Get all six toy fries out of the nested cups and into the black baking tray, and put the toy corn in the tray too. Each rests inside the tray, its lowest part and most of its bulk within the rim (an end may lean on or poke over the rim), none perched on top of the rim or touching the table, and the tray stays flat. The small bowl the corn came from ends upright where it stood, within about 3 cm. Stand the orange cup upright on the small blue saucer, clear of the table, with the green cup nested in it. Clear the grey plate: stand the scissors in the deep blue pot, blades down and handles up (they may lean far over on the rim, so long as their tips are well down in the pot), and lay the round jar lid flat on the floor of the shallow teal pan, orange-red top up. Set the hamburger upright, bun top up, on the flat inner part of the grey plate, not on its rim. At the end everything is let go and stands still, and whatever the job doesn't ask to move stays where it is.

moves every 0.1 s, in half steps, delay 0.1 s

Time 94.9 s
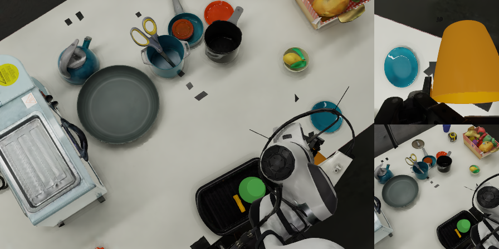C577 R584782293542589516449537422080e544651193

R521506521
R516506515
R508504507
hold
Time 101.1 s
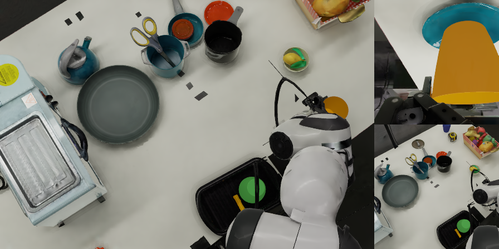C577 R613802334562565544442500581082e546678238

hold
R501498497
R501498497
R501498497
R501498497
R501496497
R502496499
R502496499
R502496499
R502496499
R502496499
hold
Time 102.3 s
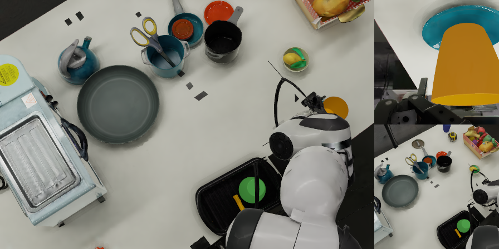C577 R612802334562565544442500581088e546678238

hold
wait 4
R484486490
R471470481
R449446462
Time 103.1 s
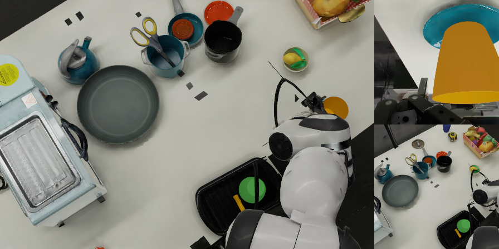C577 R612801334562565544442500582088e545676236

R433426448496500500500
R416422416476494500500
R409426393459490502500
R432446404463490502500
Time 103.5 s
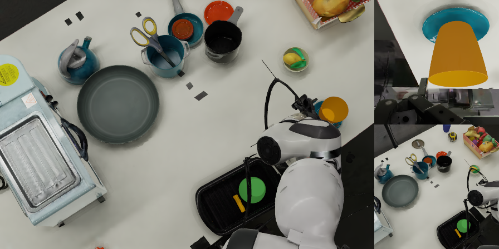C577 R602793328562566543441504580088e542668228

R434456399455486504500
R453470416462488505500
R440470407452482505500
R450474427461484505500
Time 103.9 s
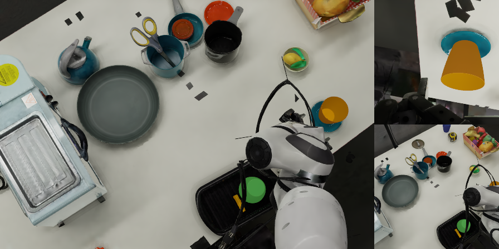C577 R592787315559574532436519574088e541659214

R436472422451480508500
R445476435456480510500
R428472423442474512500
R443476441452478512500
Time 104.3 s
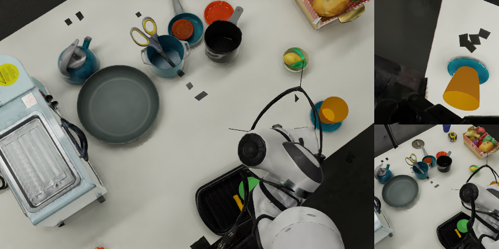C577 R584784304555582519429533562088e541655205

R431478438441470519500
R446484457453474518500
R429486448437466526500
R415490456423458534500
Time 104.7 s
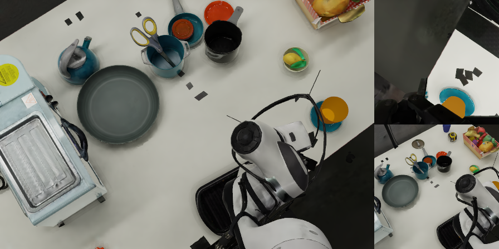C577 R574782293548588501420543541088e540653199

R398492467411450545500
R394496502410446554500
R400510528414446556500
R416524551424454554500
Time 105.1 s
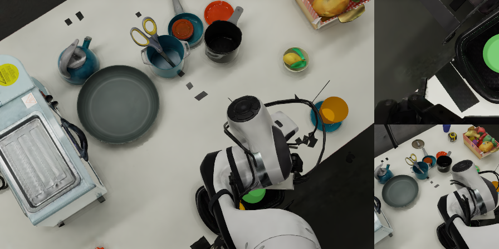C577 R560779282533590470406535501088e537654202

R429534565436462551500
R446538568451474541500
R460534565464482535500
R476526556479490526500
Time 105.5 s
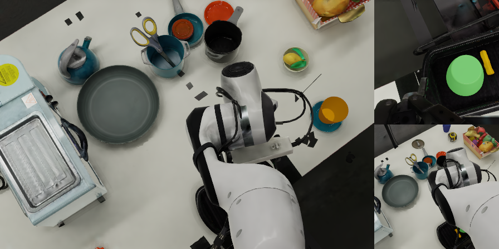C577 R550781284523582447404511475088e533661217

R485518547489496519500
R488512541497500512500
R490508536501502511500
R490508534502502510500
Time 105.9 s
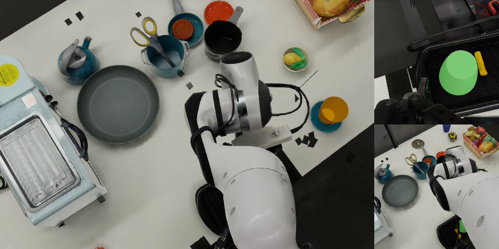C577 R549782286522578442405504470088e532666225

R490508531502504510500
R493508528502504508500
R497508521
R498506514
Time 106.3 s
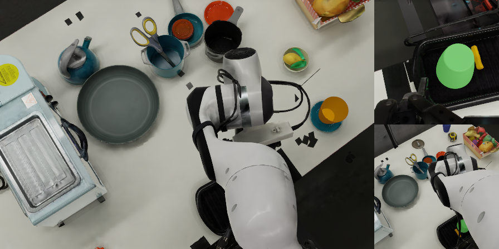C577 R548783289518580442404501471088e532667226

R499502507
hold
R499496498
R498496496
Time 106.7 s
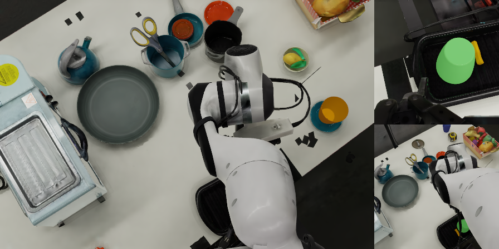C577 R547784291517580442404500472088e533668228

R500496496
R500498496
R500498496
R500498496
R500498496
R500498496
R500498496
R504516485492500497500
R507536472481500493500
R512566456469500490500
R518592449460498486500
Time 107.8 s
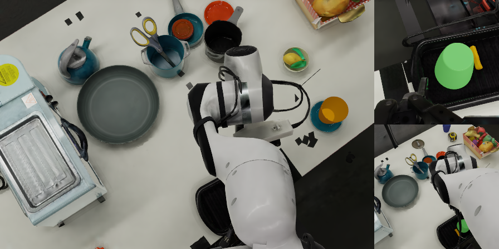C577 R548785288517577438404499472088e532669229

R522596452464498486500
R523588460473496486500
R526572466484496490500
R526556466493496490500
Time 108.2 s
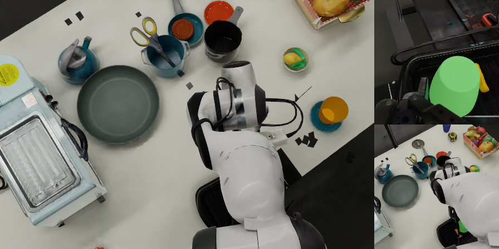C577 R549797278519565426404497473088e531676236

R526542470498496492500
R526538472503496492500
R523528483504498494500
R520520491504498494500
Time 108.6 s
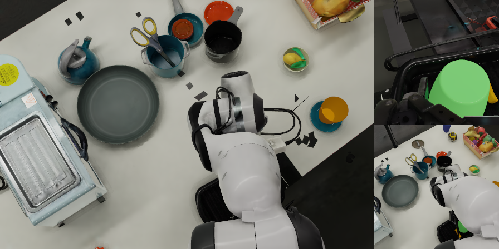C577 R550803273520562424404497472088e531679238

R519512498504498494500
R519508502506498493500
R517508503506498493500
R517508503506498493500
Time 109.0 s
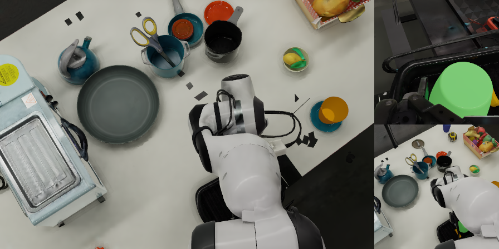C577 R551804272520562424404497473088e531679238

R513506500505498496500
R509504500
R504500500
hold
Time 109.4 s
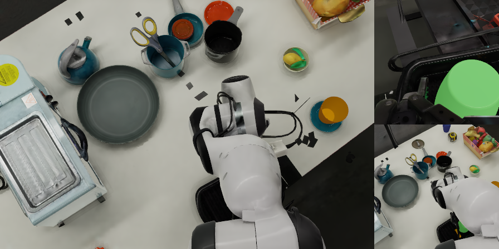C577 R553805272522563425404500472088e531678238

hold
hold
hold
hold
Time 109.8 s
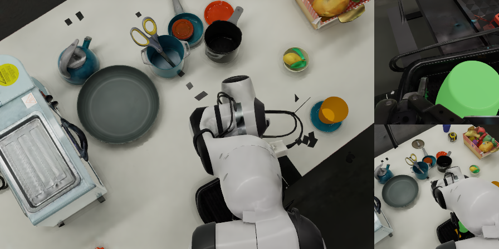C577 R553805272522563426404500472088e531678238

hold
hold
R500500500498500501460
R500500500498500501460
R500500500498500501460
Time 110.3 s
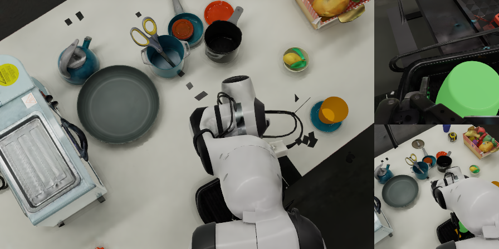C577 R553805272522563426404500472080e531678238

R498500501498500501460
R498500501498500501460
R499500503498500501460
R498480501498500501460
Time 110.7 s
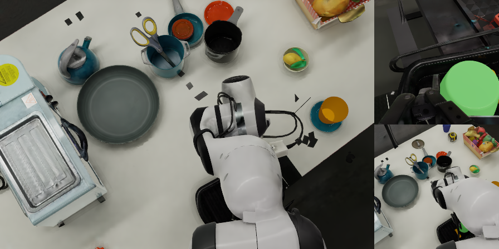C577 R553805272522563426404500472063e531678238

R500462500498500501460
R500436500
R498416501
R499404503
